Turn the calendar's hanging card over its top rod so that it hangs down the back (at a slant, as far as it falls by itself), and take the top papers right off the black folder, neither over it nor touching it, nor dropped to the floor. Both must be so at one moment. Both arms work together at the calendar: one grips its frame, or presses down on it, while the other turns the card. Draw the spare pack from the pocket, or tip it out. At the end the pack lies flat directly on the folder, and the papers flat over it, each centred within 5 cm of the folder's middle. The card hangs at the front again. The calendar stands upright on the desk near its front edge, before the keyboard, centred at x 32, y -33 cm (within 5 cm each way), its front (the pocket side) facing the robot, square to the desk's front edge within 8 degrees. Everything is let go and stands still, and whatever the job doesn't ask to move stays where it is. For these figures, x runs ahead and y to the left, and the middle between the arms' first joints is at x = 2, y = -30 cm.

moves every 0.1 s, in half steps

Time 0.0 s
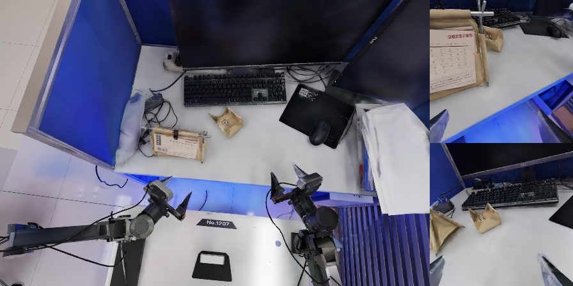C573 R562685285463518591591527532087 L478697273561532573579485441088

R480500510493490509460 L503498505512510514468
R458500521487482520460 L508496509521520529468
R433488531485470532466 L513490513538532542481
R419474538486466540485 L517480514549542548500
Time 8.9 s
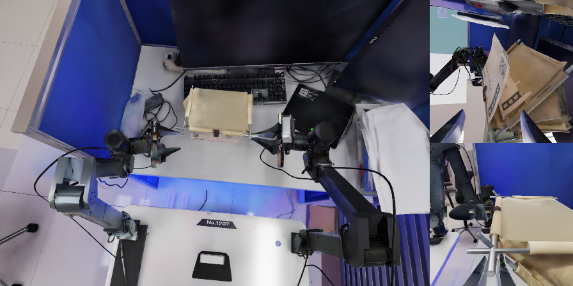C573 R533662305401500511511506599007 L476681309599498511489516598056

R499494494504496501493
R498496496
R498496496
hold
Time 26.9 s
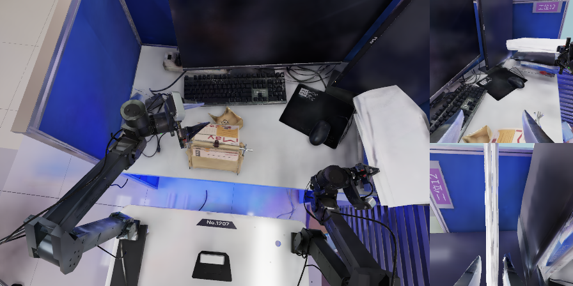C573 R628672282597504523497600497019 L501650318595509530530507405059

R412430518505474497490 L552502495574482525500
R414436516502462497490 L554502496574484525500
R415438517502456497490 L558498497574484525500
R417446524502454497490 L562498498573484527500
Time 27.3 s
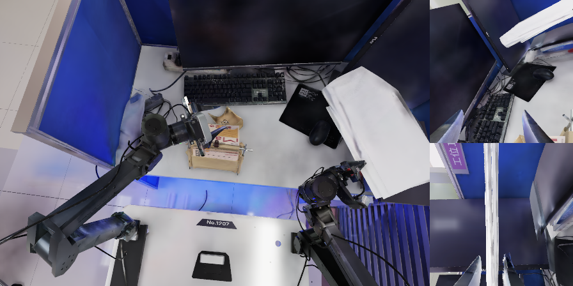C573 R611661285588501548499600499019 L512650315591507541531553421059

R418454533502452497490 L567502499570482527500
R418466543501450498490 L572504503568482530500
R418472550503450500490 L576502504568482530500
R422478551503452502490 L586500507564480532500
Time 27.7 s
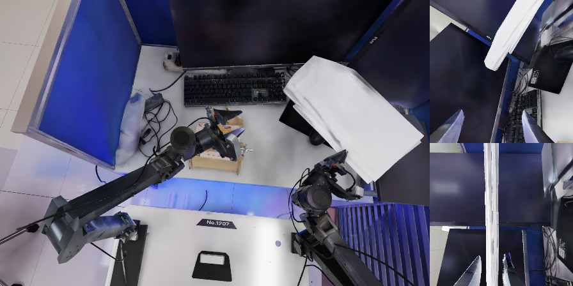C573 R596656293569501572502600497019 L527652314586506551522586453059

R429480548505454504490 L596502507562480534500
R442482538506462505490 L596504507558480533500
R454482530506470505490 L589504509554480532500
R475482516506484505490 L569500509543484526500
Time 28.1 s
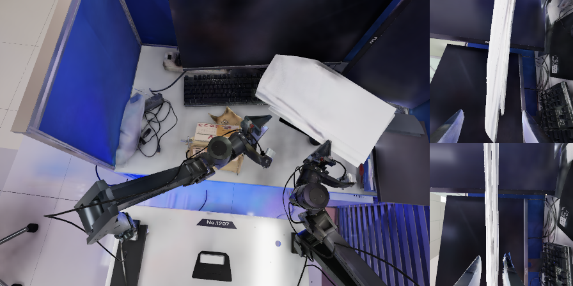C573 R587656299551502586503600496019 L546655315580505560504599487059

R489482507508494506490 L552498508535488520500
R498484503508498506490 L539494518520492510500
R499482502508498506490 L536494526510496503500
R496482502508498506490 L540496536
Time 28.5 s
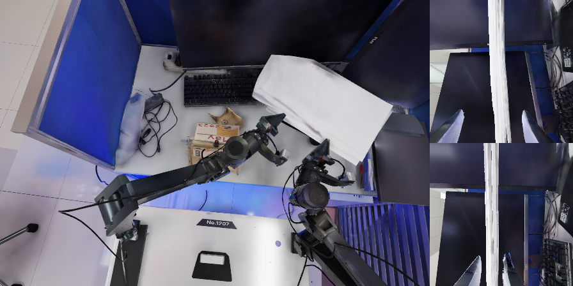C573 R586656300550502587503600496019 L555654318578503563498600499059

R496484502508500506490 L547500544
R500488500506500505490 L540502536
R501490498 L529502525
R500492500 L517500511
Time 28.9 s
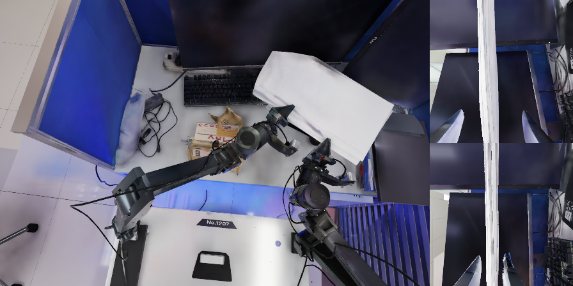C573 R586654300549500587501600499019 L561655324577503564497600499059

R500496500 L508500503
L504500501
hold
hold
hold
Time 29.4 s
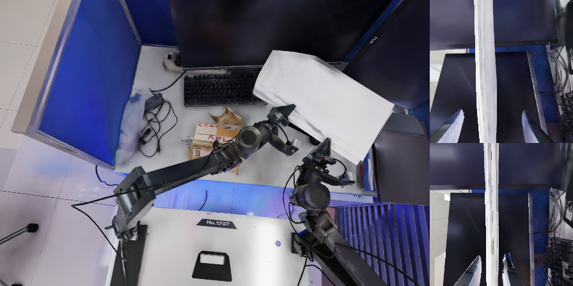C573 R586654300549500587500600499019 L561655324577503564497600499059

hold
hold
hold
hold
L499496502500500500460
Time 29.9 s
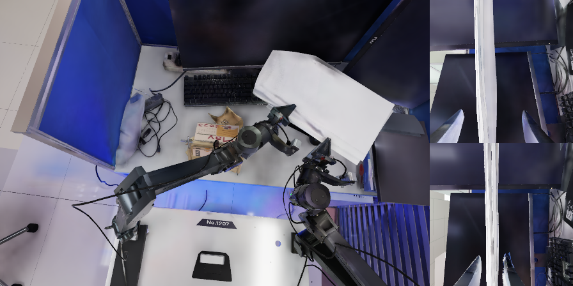C573 R586654300549500587500600500019 L562655324577503564497600499052

L499492502500500500460
L500494500500500500460
L500494500500500500473
L498496499500500500481
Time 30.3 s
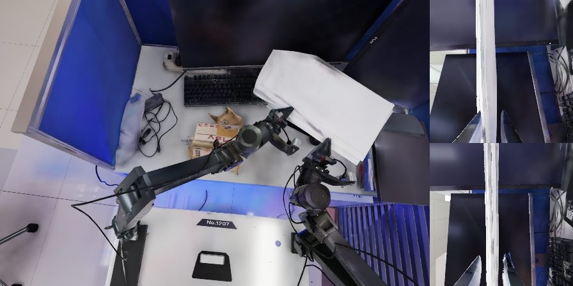C573 R586654300550500587500600500019 L562654325577503563497600499019

L498498499500498500481
L498498499500498500481
R499502502498500499538
R499502502498500499538
R500502500498500499530
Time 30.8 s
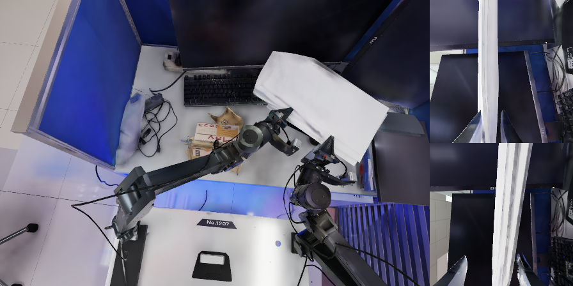C573 R586653300550499587499600501050 L562656324577505564495600498019

R500506500497500498510 L498486499
R500508500 L500486500
R500508500 L500486500
R500508500 L499490502
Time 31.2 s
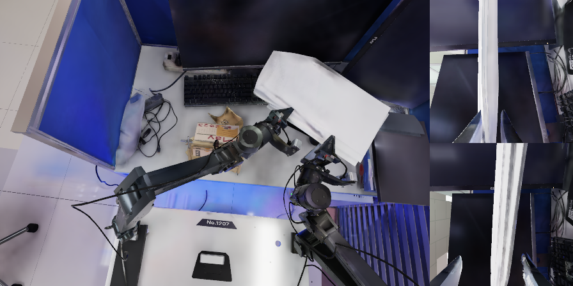C573 R586653300550500587500600501055 L562655324577504564496600499019

R508506486 L499494502
R515504471 L499494502
R525502456
R529506447
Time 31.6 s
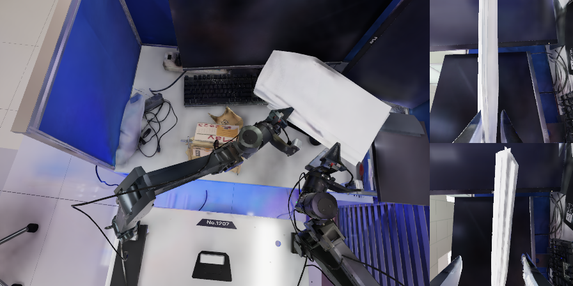C573 R589652293549499587499600502055 L562655324577503564496600499019

R532508443 L474496495
R532508443 L450496489
R522508456 L422488482
R513510470 L407482476500498497490
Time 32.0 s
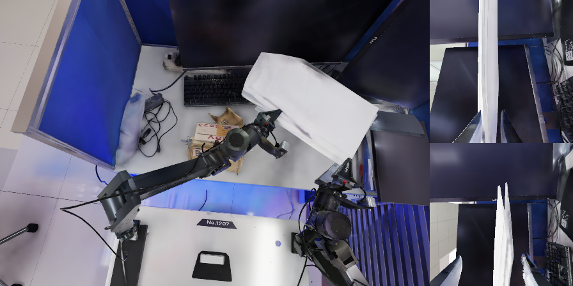C573 R595653284549499587499600501055 L550654322576504565496600499019

R508508486 L394474460500492497490
R504504495 L385468448500484497490
R483516509496482502500 L377466447500478497490
R466528521495464506500 L373472451500474500490
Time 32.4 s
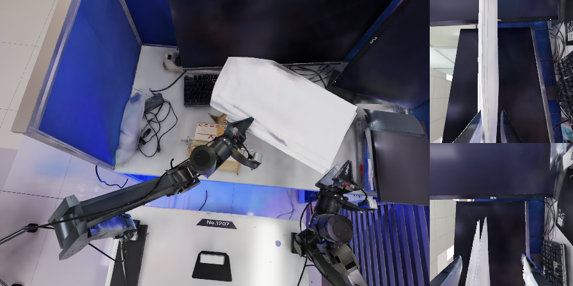C573 R594655283544501590499600499055 L527646312569501572499600500019

R442546536493442509500 L368486465498468503490
R425558543490430513500 L366496473496466505490
R411560542492422507500 L361504485496464505490
R406556538498418503500 L361508490496462505490
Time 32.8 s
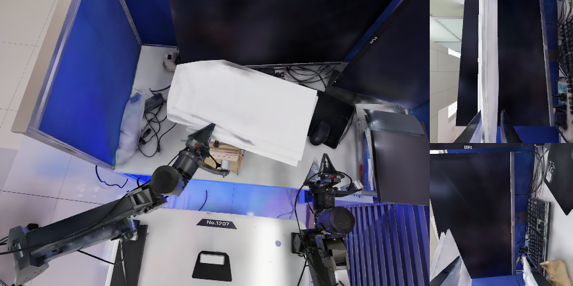C573 R583667291505510599496599490055 L500641306552499586501600500019

R404542532508422493500 L359508491497462508490
R403530523517426485500 L359510491497462508490
R406520516527432475500 L368512493497464508490
R410516511533438470500 L379514492495466509490
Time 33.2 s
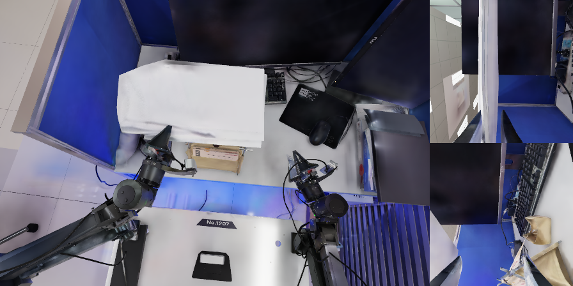C573 R566679296461509592508600494055 L473638304529498596502600501019

R414512509540442468500 L408514494495474509490
R415510507543444468500 L430516496495482509490
R421504504545446469500 L467518500495492509490
R425504505543450471500 L495520503494498511490
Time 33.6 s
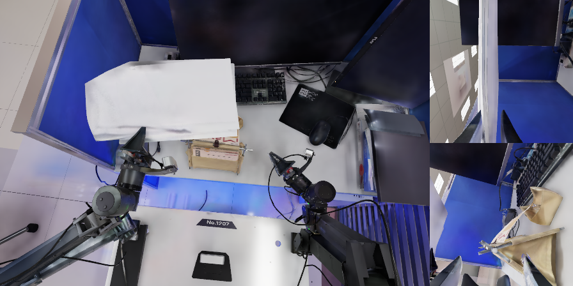C573 R550685298432504573524596517055 L459638302517498598501600501019

R441502504534460476500 L508518503494502508490
R456504501526470483500 L509516502495502506490
R476500499516482490500 L509512502496502505490
R490496497509492495500 L508510503
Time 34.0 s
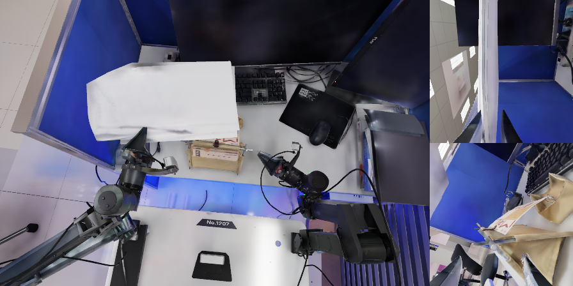C573 R543686299421503561529590533055 L460639303517500598499600500019

R497494498 L506508502
R498498499 L504504501
R498498499
R498496499
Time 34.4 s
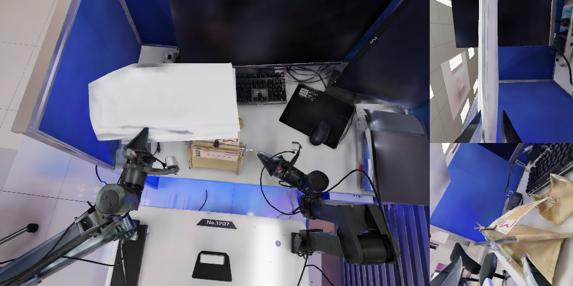C573 R543686299420503560529589534055 L460640303518501598498600499019

R498496499
hold
hold
hold
R492500504500490503475
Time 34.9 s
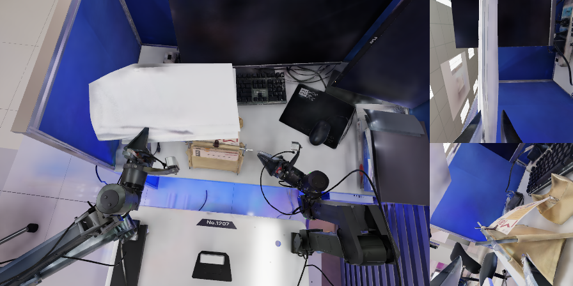C573 R542686299420502559528589535050 L461640303518501598498600499019

R483502509502482504475
R473504512502472507485
R469504514503466510500
R467502510504470508500
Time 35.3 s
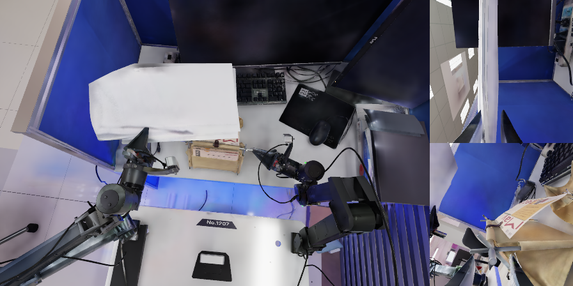C573 R537687302410498544518590541030 L461640303518501598498600499019

R468500505502478507500
R476500501500490503500
R484500500
R493502502
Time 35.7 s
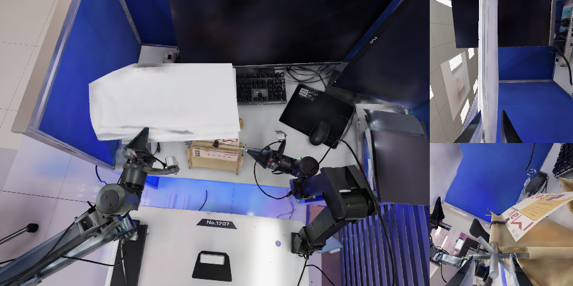C573 R533687302407496536513589543030 L461640303518501598498600499019

R498502503
R502502504
R502502504
R502502504
R502502504
hold
